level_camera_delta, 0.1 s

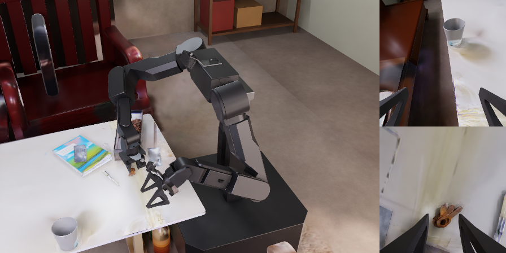R -250 1179 1391, 0 100 0, -83 0 -56, 40. L -155 1031 1058, -78 53 -33, -30 15 94, 99. Base. Camera 1214, 0 56 83, 100 0 0

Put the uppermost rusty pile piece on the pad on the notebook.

R500503499500499500494 L500500500500500500500
